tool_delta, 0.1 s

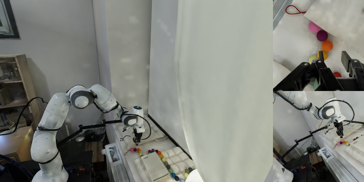R 13 804 886, 2 100 1, 49 -1 87, 36. Camera 896, 0 34 94, 100 0 0

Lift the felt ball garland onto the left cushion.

R498497514502501500501
